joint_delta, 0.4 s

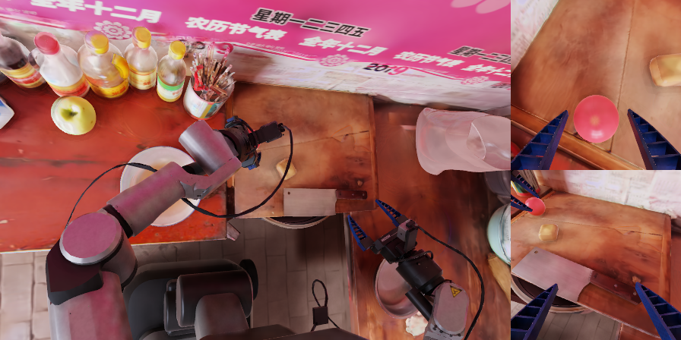R joints 35 -29 -33 -108 82 -56 16, 254 -410 95, 76 32 -56, 39 -92 1, 102. L joints -59 24 -62 -67 -113 -40 -70, 463 -90 37, 26 -58 -77, -92 -40 0, 78. Camera 300 200 863, 9 -34 -94, -3 -94 34

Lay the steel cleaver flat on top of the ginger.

L494534506439488476462501
